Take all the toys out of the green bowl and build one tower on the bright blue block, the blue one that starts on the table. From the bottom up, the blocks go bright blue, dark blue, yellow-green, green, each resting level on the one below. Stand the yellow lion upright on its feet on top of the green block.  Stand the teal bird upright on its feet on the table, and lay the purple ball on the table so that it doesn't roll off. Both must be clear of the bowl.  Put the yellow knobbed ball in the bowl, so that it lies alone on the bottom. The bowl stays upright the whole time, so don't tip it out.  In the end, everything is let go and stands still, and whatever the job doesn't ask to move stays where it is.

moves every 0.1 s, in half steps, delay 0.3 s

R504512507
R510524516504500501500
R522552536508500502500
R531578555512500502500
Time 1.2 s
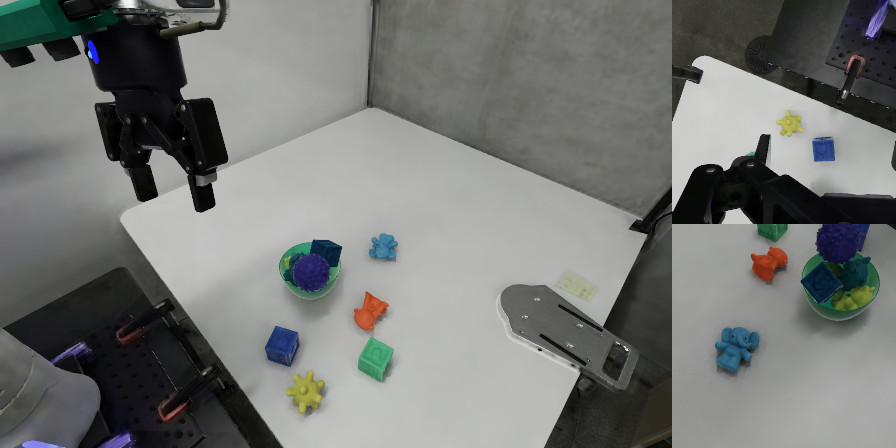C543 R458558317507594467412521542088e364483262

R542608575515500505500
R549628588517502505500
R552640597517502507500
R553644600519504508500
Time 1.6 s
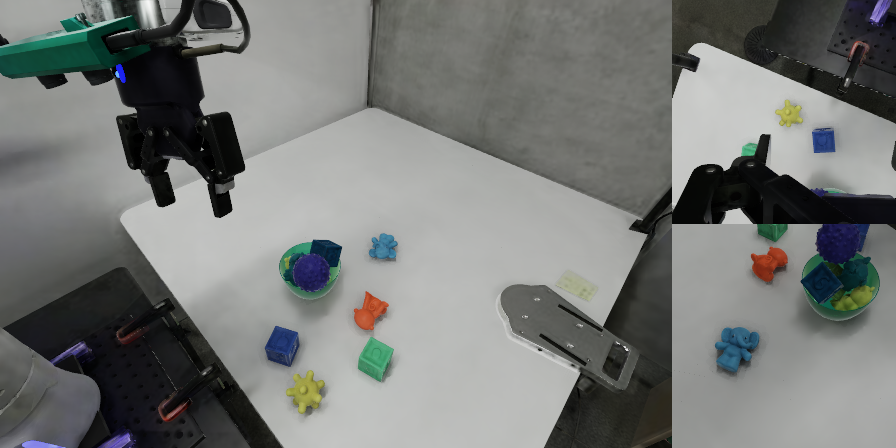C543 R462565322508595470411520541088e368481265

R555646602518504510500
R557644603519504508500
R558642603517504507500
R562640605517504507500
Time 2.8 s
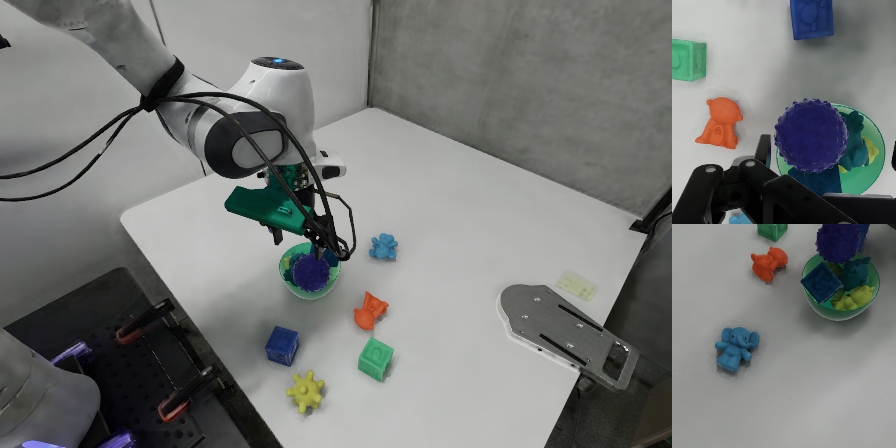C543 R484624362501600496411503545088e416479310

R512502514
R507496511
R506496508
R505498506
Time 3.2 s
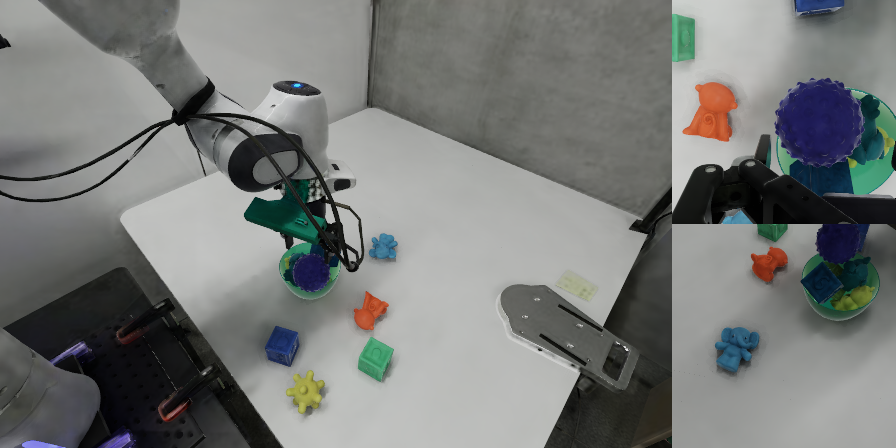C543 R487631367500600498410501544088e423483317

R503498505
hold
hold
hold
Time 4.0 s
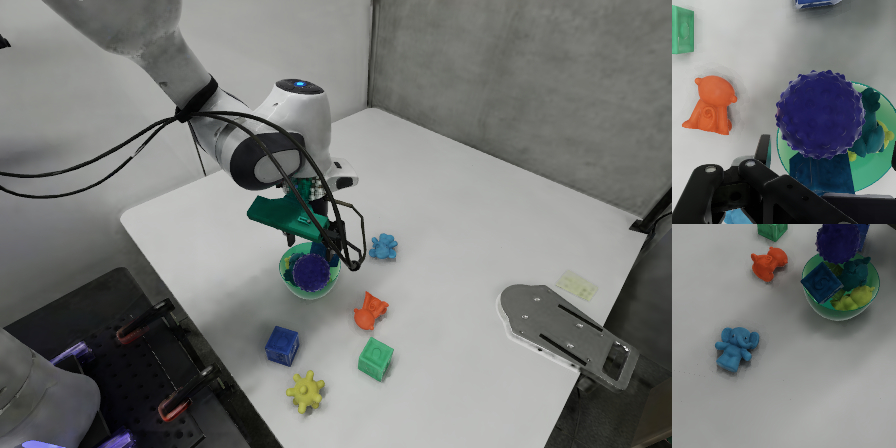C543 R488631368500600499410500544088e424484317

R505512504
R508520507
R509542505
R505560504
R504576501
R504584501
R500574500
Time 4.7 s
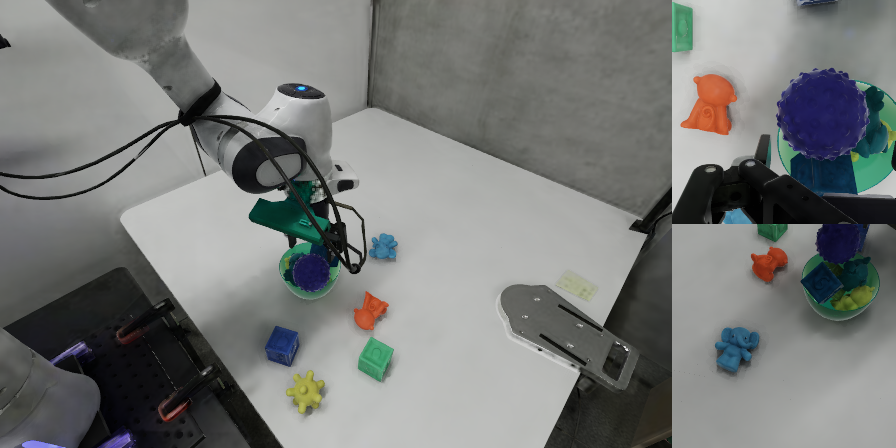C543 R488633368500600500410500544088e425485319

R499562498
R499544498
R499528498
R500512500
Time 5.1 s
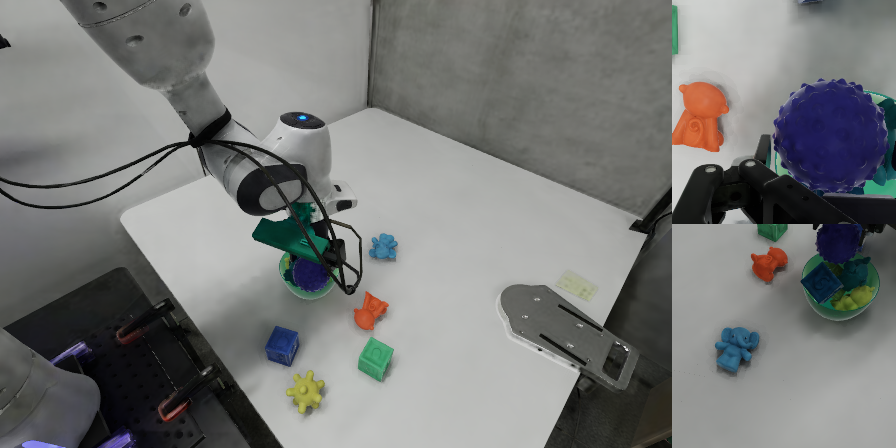C543 R488644368500600499410500544088e431490323

R502504501
hold
hold
hold
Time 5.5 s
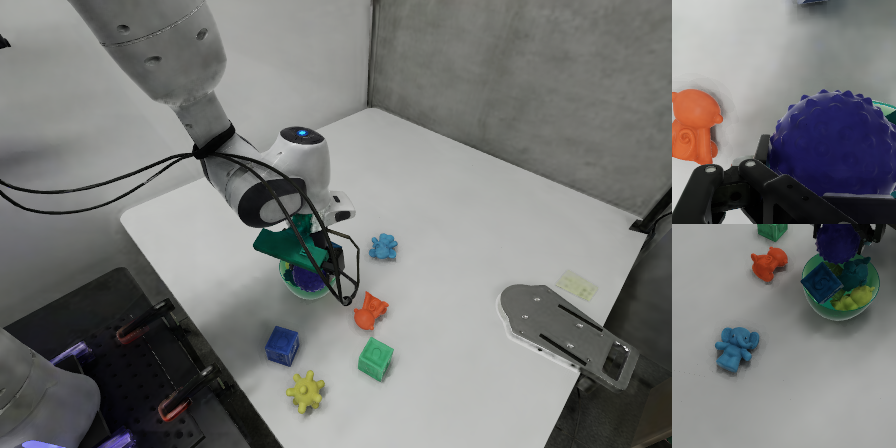C543 R487649367500600499410500544088e433493326

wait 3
R500498500500500500460
R500496500500500500460
R500494500500500500460
R496494499500500500460
R494496498500500500460
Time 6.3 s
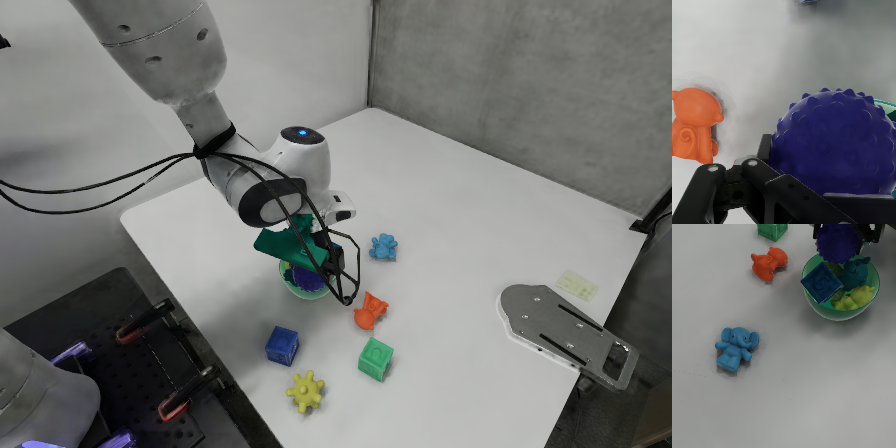C543 R488649368500600500410500544081e433493326

R494496498500500500460
R494490498500500500460
R493484496
R491462495
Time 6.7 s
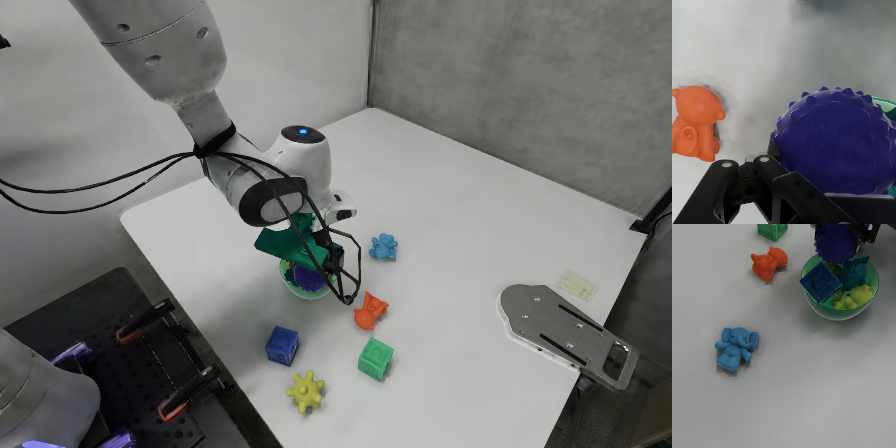C543 R488648368500600500410501544075e433493325

R487442494
R473412498499498502490
R458390500497496503490
R426386517497492503490
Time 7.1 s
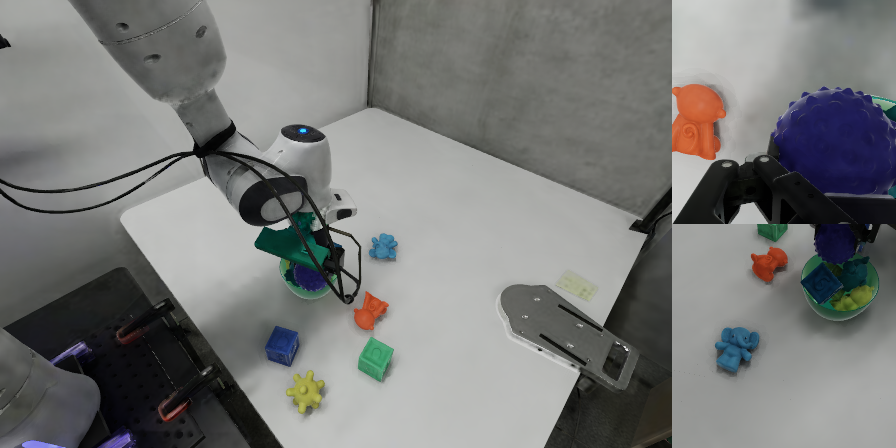C543 R489647368501600500410501544075e432492325

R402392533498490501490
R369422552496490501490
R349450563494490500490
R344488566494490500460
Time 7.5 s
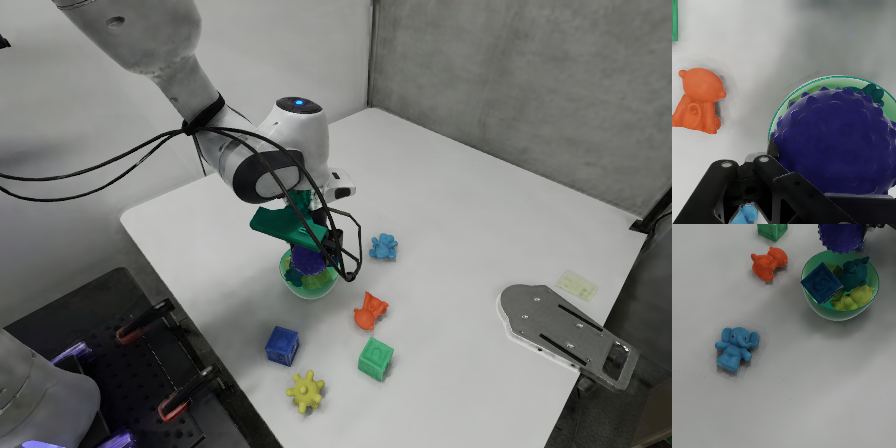C543 R486636372500600502409500542075e426486321

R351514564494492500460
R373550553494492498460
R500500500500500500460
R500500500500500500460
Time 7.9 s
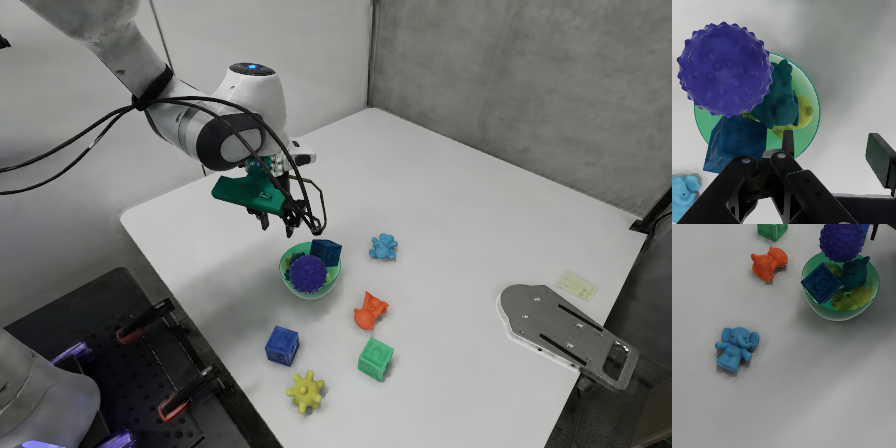C543 R466629385499600502406499535054e417482319

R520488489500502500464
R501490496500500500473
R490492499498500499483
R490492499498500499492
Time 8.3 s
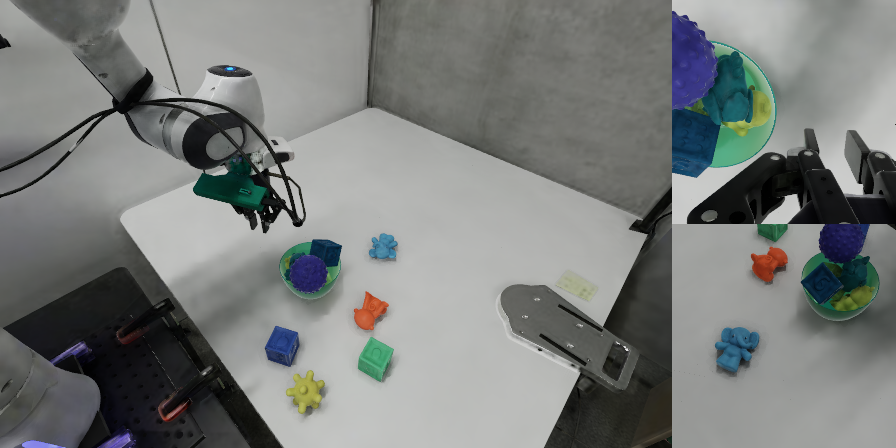C543 R458632389499600502406498533023e415482321

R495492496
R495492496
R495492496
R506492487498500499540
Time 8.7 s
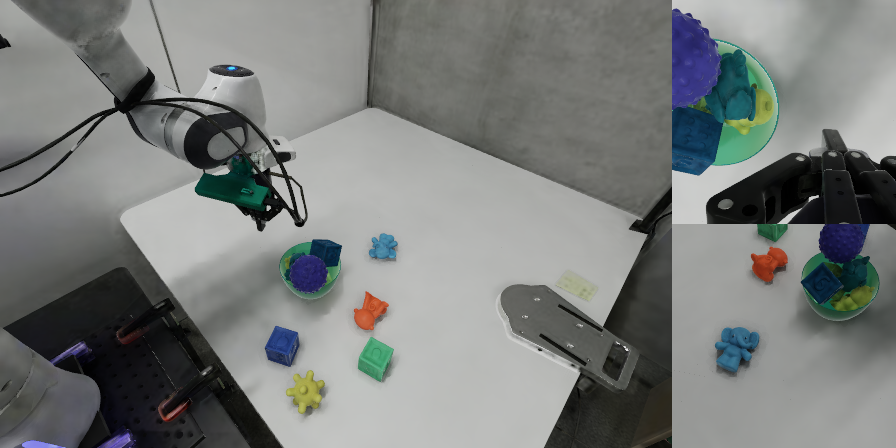C543 R458632389499600502405498533000e416482321

R515494479498500499540
R540494458496498499540
R563494436496496501540
R594492411494494500540
R610492398494492498540
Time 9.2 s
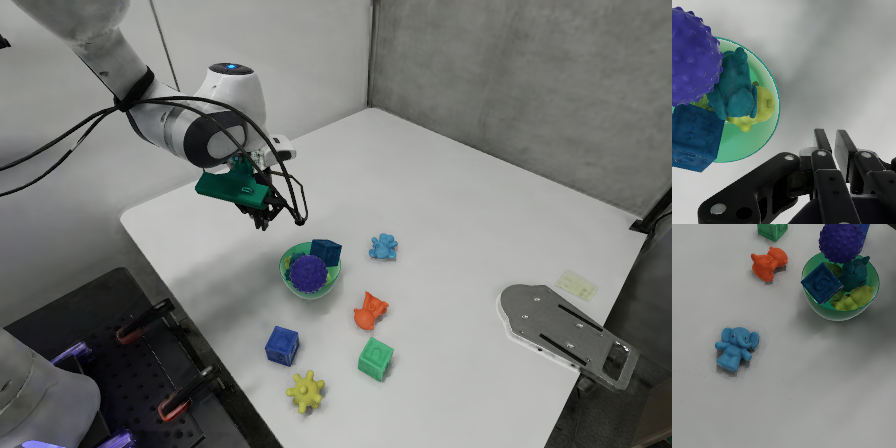C543 R459631389499600503406498533017e416482321

R608492399494490498540
R599492409494490498540
R573494432494490500532
R554494452496492501523
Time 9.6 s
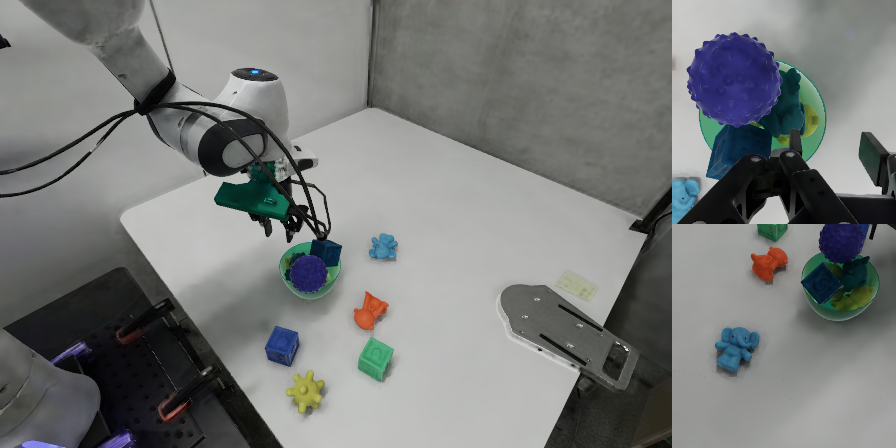C543 R472630379500600502405499532052e418482318

R532496472496492501514
R517498484496494501505
R507500490496494501500
R507502490
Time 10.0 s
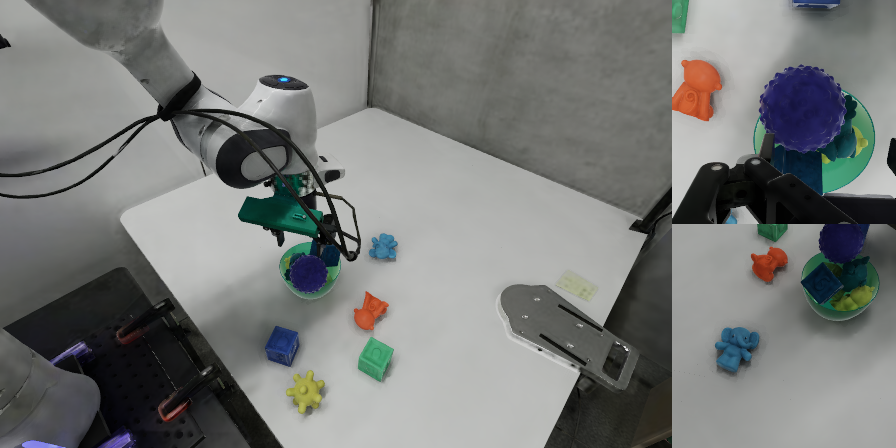C543 R483629369501600501405500530085e421482315

R507502492
R507502492
R507502492
R506502494
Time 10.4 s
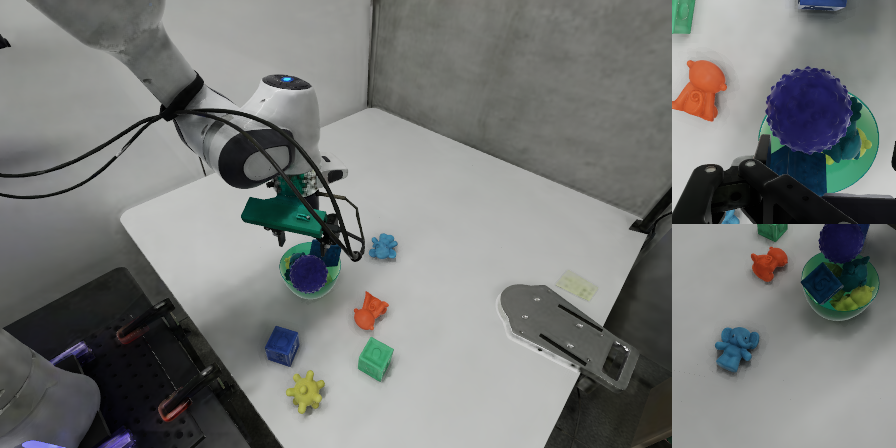C543 R484629368501600500404501529088e421482314

R503502497
hold
hold
hold
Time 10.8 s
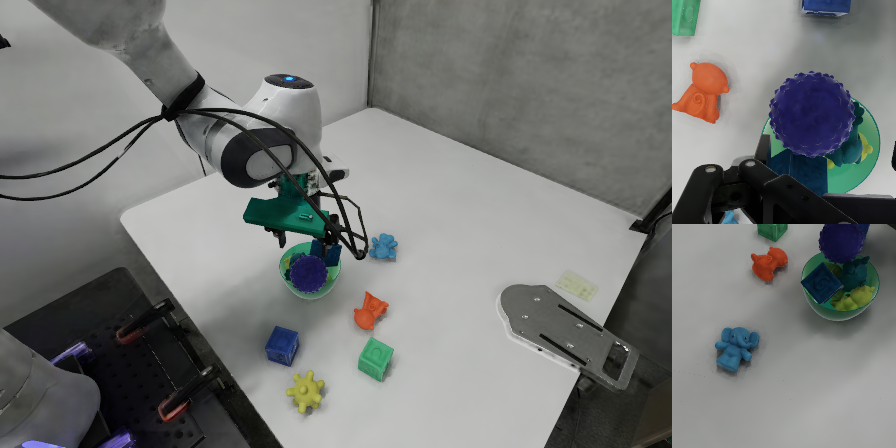C543 R485629367500600499404501527088e422482314

R507512504
R514522508
R517542507
R517558507502502501500
R517574505
R517584507
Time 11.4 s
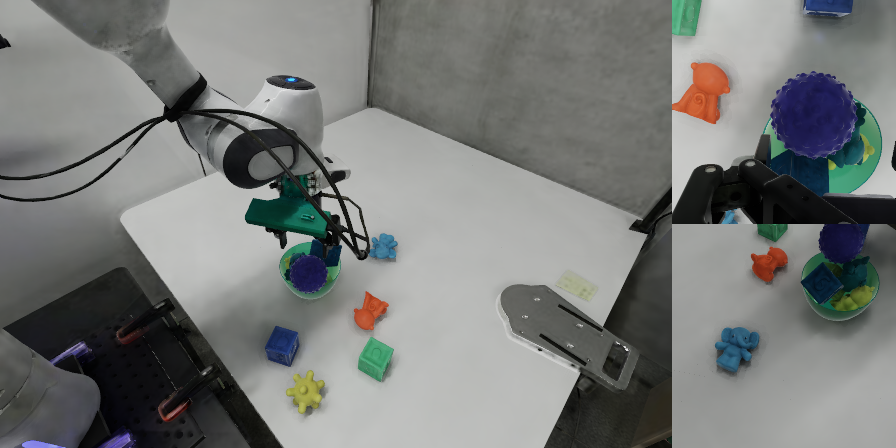C543 R485630367500600498404500527088e423483315

R512584508
R509578511505502497500
R503564509505502497500
R500550506507502498500
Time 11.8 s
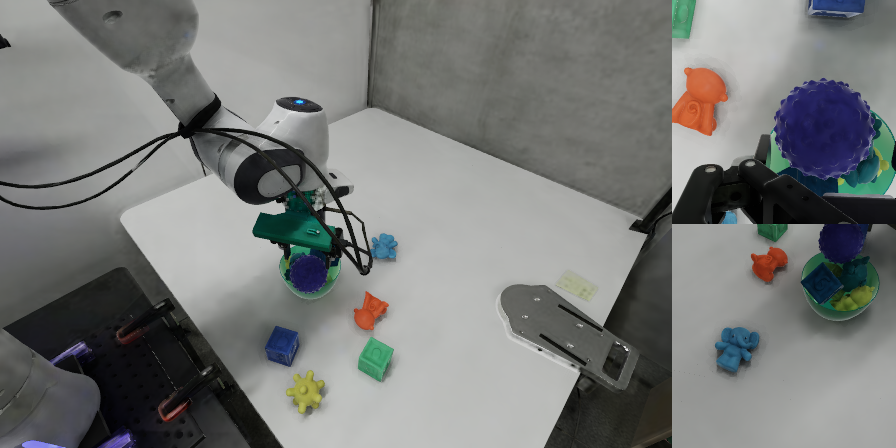C543 R486639366499600497404500527088e428487319

R500534506507502498500
R500522508507502498500
R501512511507502498500
R500506513507502498500
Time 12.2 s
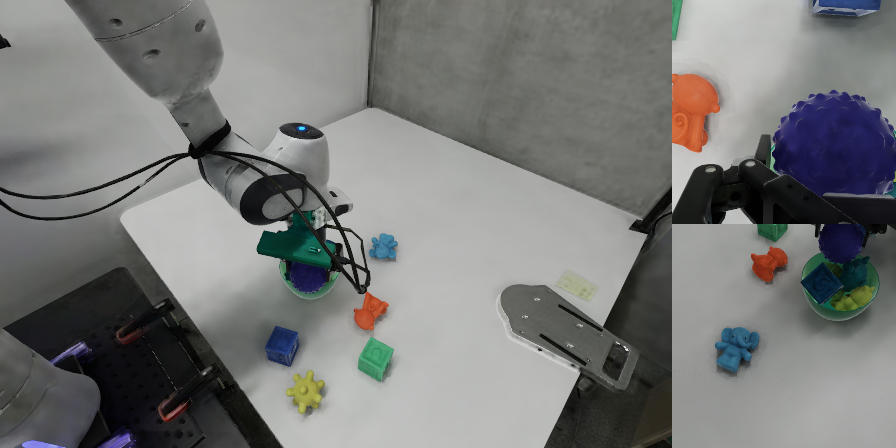C543 R486648366499600497404500527088e433492324

R500504513507502498500
R500504513507502498500
R500504513507504498500
R500504508504504499500
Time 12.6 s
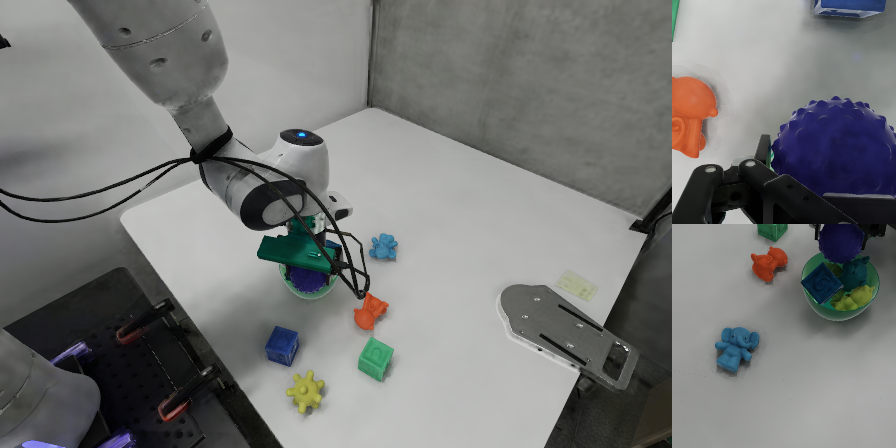C543 R486650365499600497404500527088e434493325

R497504503
hold
R498498499500500500460
R498494499500500500460
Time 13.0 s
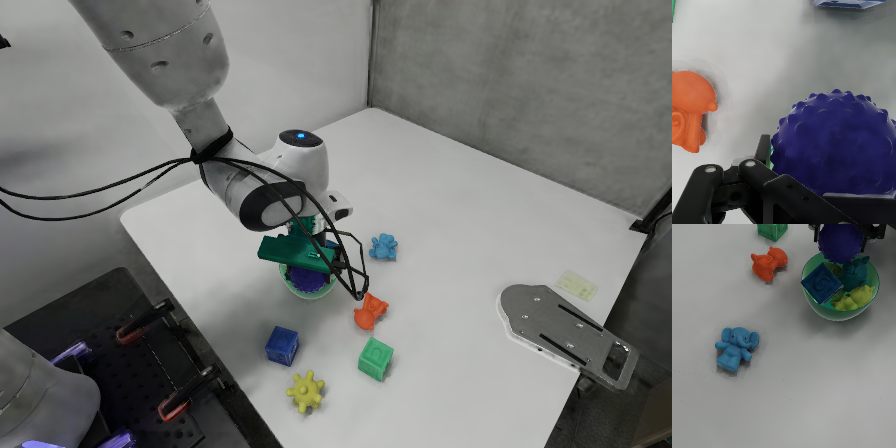C543 R487650367500600499404500528088e435493325

R498492499500500500460
R498492499500500500460
R498492499500500500460
R499492498500500500460
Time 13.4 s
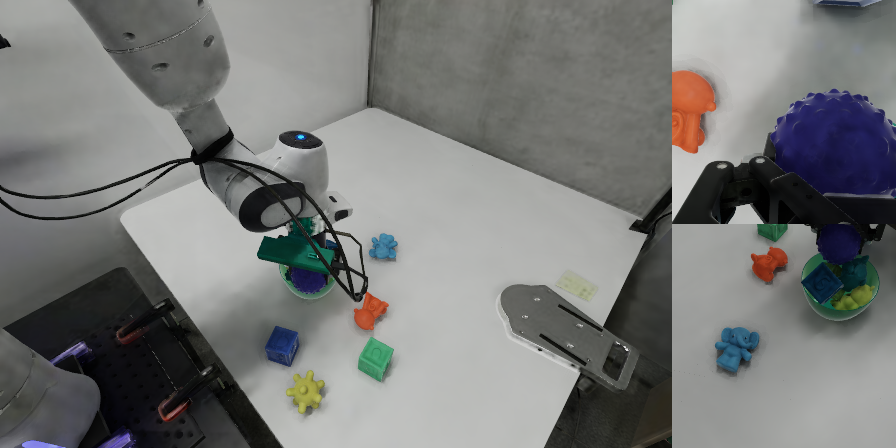C543 R487650367500600499404500528079e435493325

R497486497
R497478495
R496458493
R493440489
R479412494
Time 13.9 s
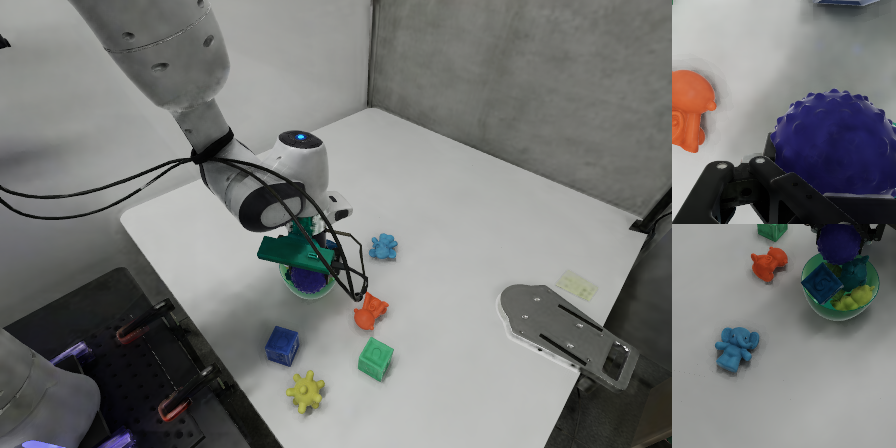C543 R487650367500600500404500528079e435493324

R465392498
R436390518
R410396535
R378426557
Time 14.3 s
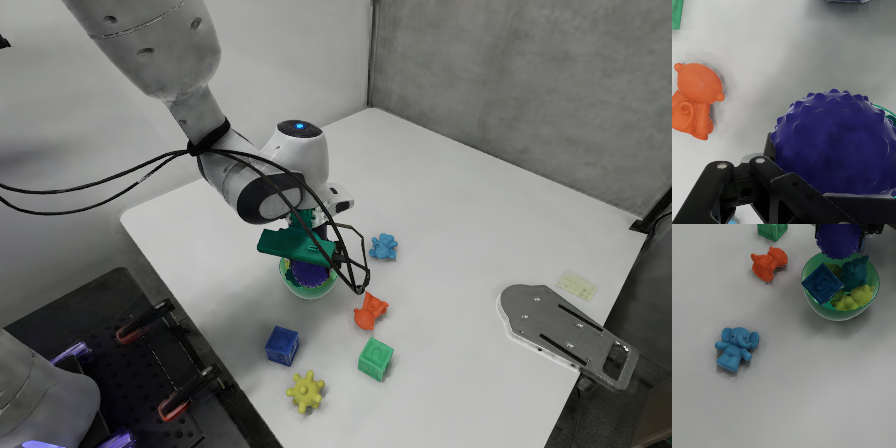C543 R487644368501600501404501528079e431490322

R356452573
R353486577
R358512576494502500490
R378548565494504498490
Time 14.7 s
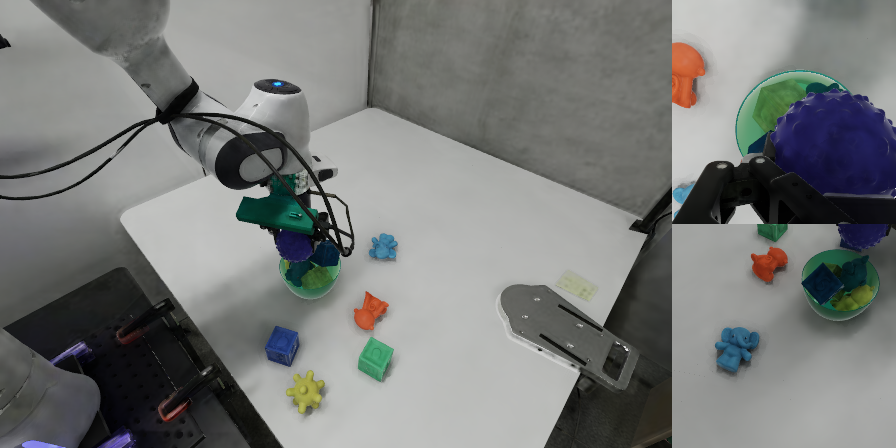C543 R477631376500600502404500527079e422483317

R396576560494504498490
R419614553497504497490
R433640549
R451642544
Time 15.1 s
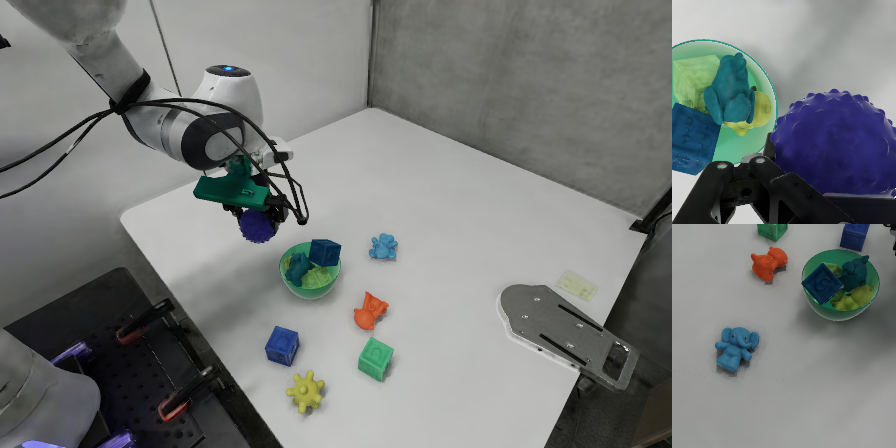C543 R455633388499600501404499526079e416483322

R465634540
R486604531495502496490
R501576523495502494490
R509544517497502495490
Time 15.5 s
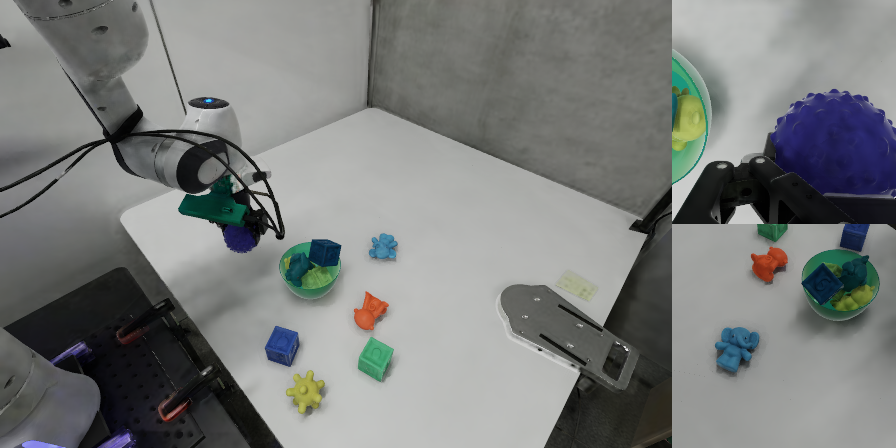C543 R443649394498600501404498527079e418491334

R513522512497502495490
R512508508497502495490
R511504505497502495490
R508504502497502495490
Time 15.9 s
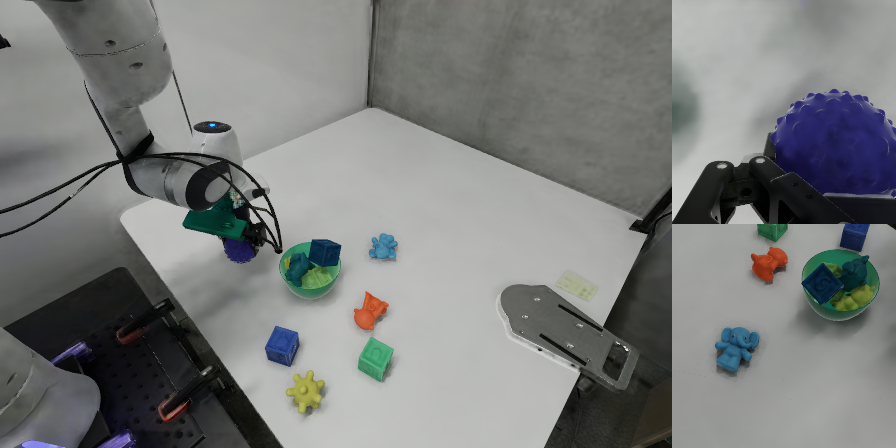C543 R440660397498600501404498527079e421499343

R506504500497502495490
R504504499
R502504501
hold
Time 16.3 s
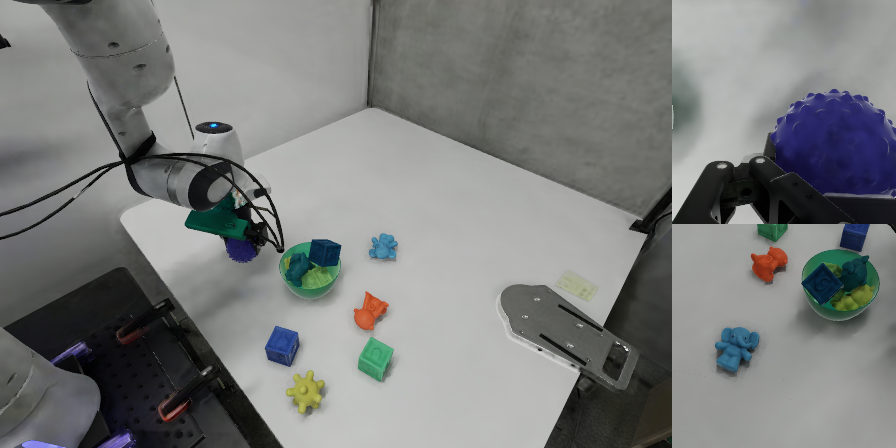C543 R441661398498600501404498527079e421500343

hold
hold
hold
hold
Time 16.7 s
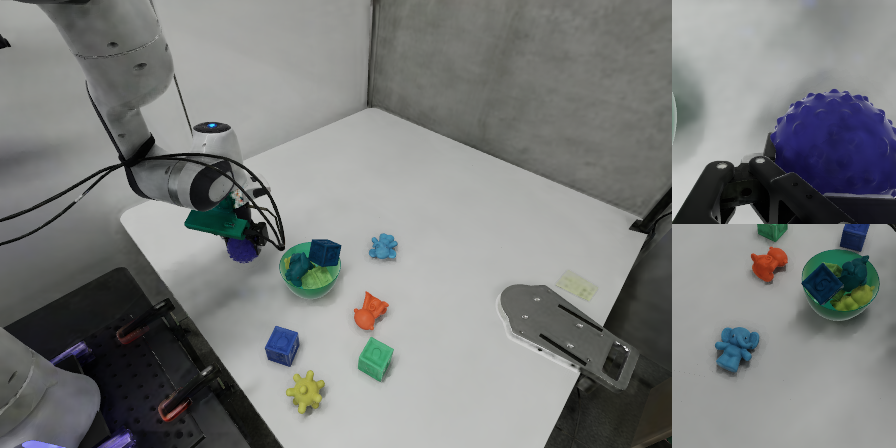C543 R442661398500600500404500528079e420500344

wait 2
R500506500
R500514500
R499526502
R501538502
R503542505
R503544505
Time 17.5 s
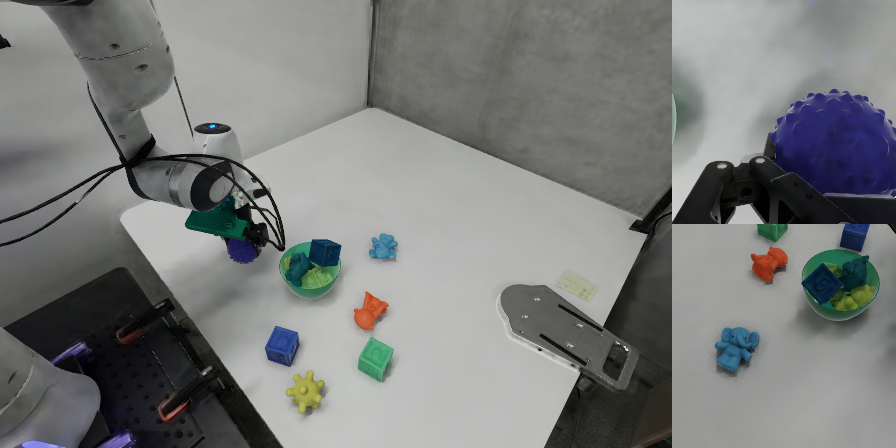C543 R442662398500600499404500528079e421501345

R502534507
R502524507
R502514507
R502506507
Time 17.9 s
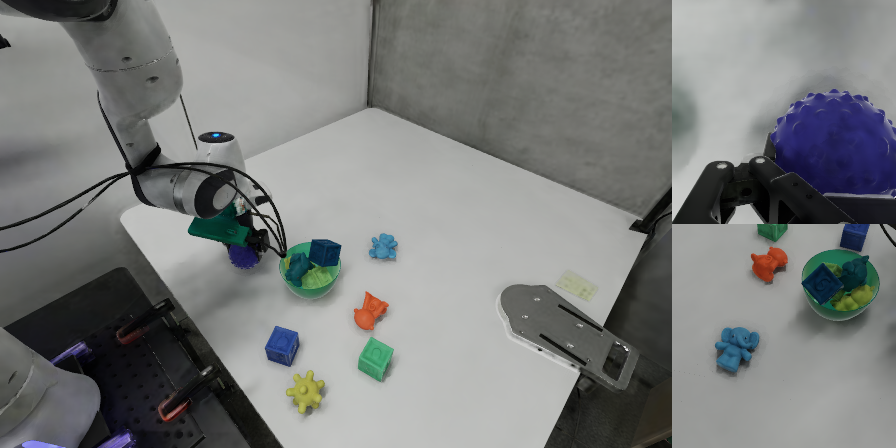C543 R442667397500600499404500528079e422504347

R500502506
R501500504
R499500504502500499514
R499502502502500499510
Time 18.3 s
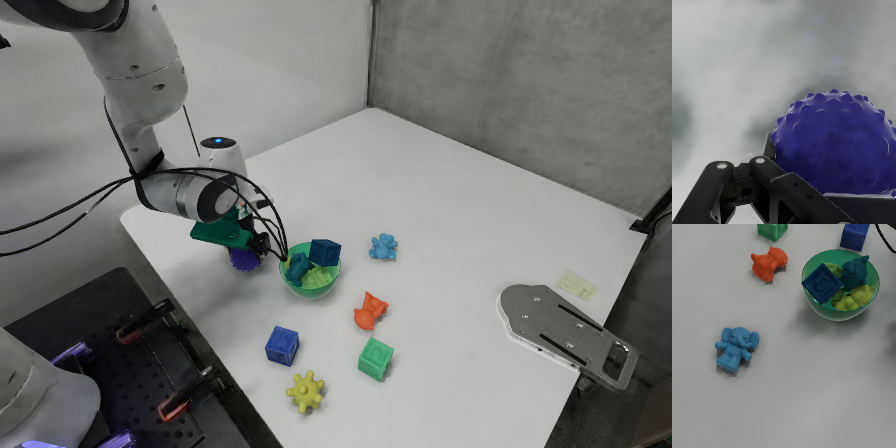C543 R442670397499600499404500528079e423506349

R500502500500500500510
hold
R499494498
R499488496
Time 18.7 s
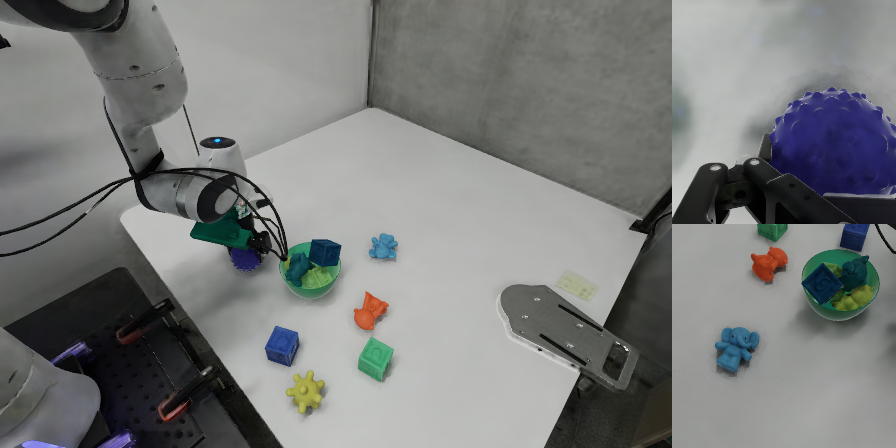C543 R442670398500600500404500528086e422507349

R498470493
R498450491500502500500
R512418487499506496500
R523392480500510492500
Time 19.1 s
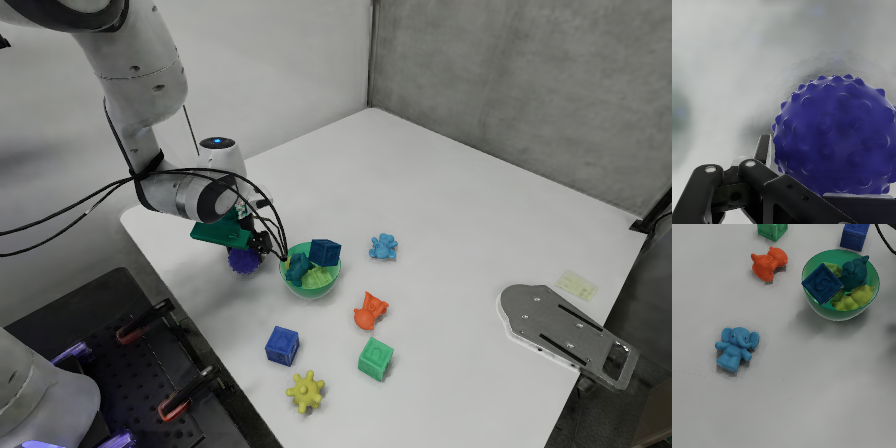C543 R442670398500600500404500528088e422506349

R547366470498520485500
R564352463498526480500
R580348457497534474500
R591352456498538472500
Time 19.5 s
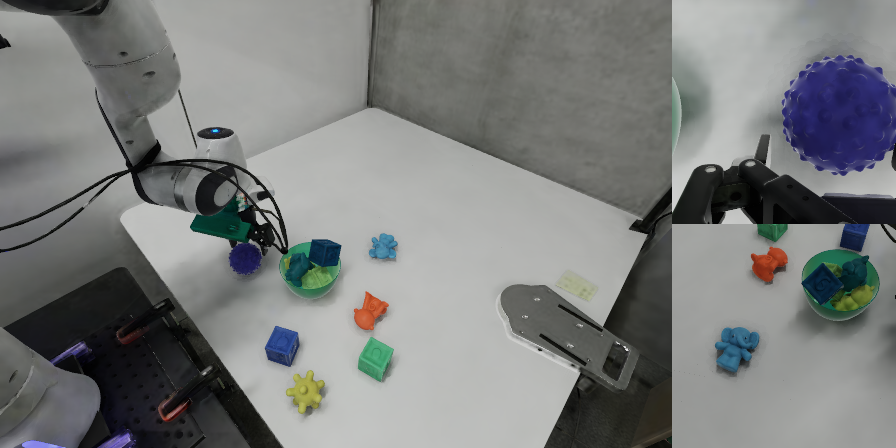C543 R446662400504600502405503531088e420501346

R602378452498540472500
R613404451500540473500
R615440451499538475494
R614468455499536477494
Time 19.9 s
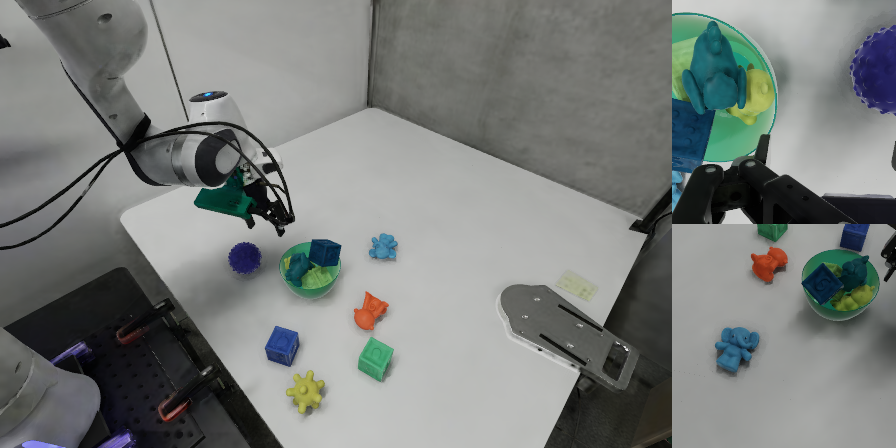C543 R461642397519598501413516546088e411491338

R590486467497528482495
R572498482496520486500
R542504492496512493500
R523506499495506494500
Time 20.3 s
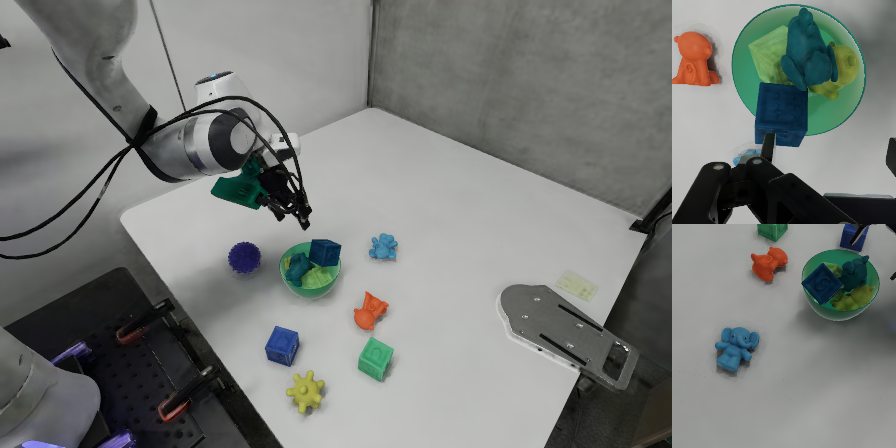C543 R479632391533595499426526562082e407488334

R511506499
R504504499
R503502497
R505500497
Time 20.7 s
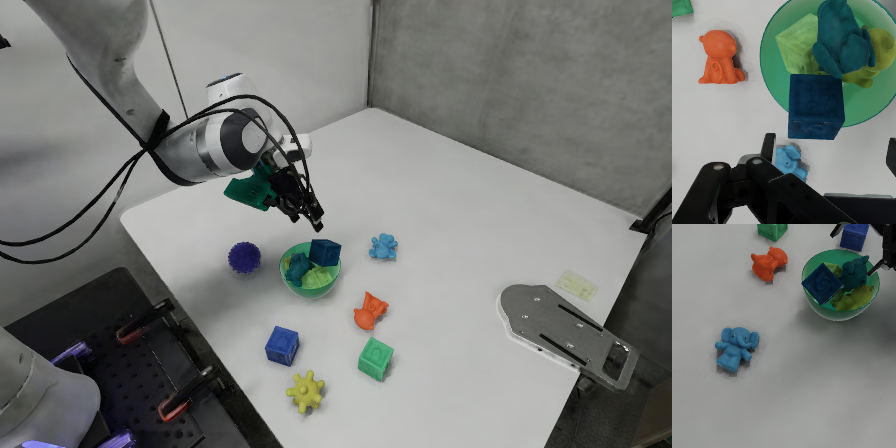C543 R486631390537593496432530567082e407489337

R506500495
R503500497
R501500496
hold
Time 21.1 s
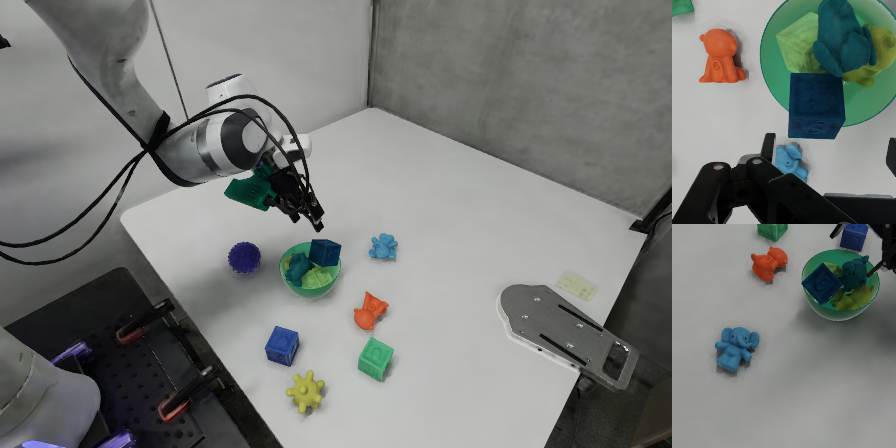C543 R486632390537593496432530567082e407490338

hold
hold
hold
hold
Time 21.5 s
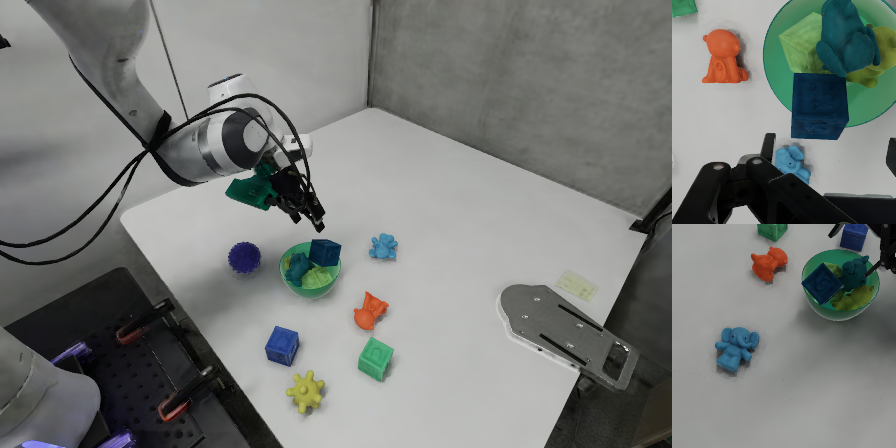C543 R487632389538593495432531567082e407490338

R505508504
R512514508501498502500
R519532508
R525546506500498506500
R530562503500498506500
R532570504503496505500
